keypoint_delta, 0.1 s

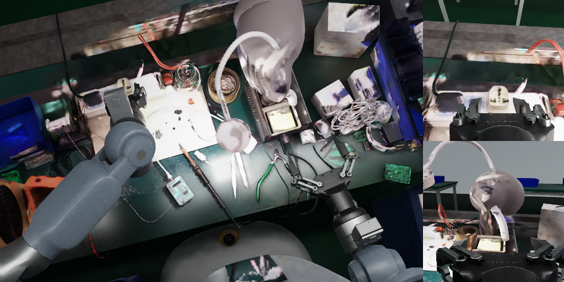R 211 946 182, -36 23 90, 93 -2 38, 103. L -218 1064 342, -20 75 63, 95 0 31, 55. Camera 1108, 0 98 19, 100 0 0

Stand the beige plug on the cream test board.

L503500500461501488538501514
